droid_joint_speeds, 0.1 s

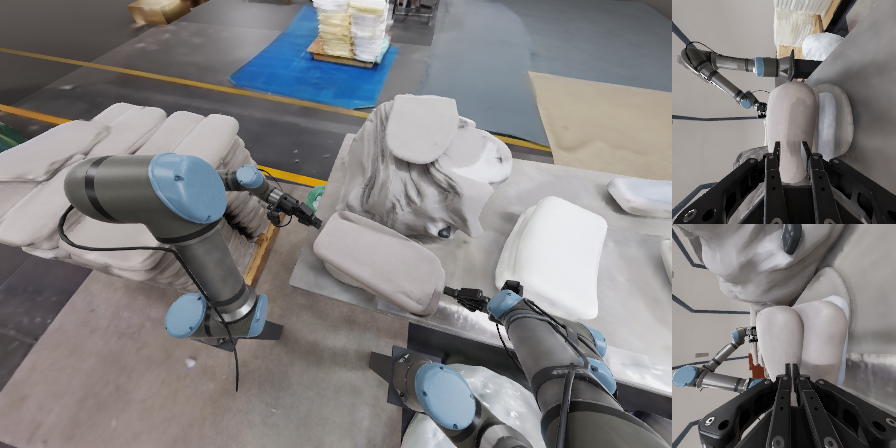R joints -122 -86 -141 -80 154 -40, 268 -391 161, 27 89 -37, -10 -35 -93, 6. L joints -74 -112 -114 -115 32 253, 413 95 148, -28 -94 -20, 5 19 -98, 34. Camera 37 -77 848, 49 13 -86, 25 -97 0

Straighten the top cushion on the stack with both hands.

[0.30, 0.07, -0.28, 0.86, 0.14, 0.73, 1.00, -0.08, 0.08, -0.07, 0.23, -0.03, -0.20, 0.86]
